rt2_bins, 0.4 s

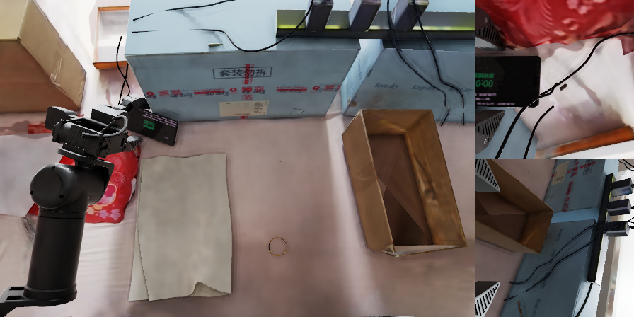R 266 -448 276, 75 31 -58, 38 -93 -1, 108. L 549 265 32, 49 -21 -84, 77 -34 54, 79. Camera 156 38 762, 36 -2 -93, -5 -100 0

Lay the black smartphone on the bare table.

0 128 128 128 128 128 128 0 132 126 121 128 128 128 71
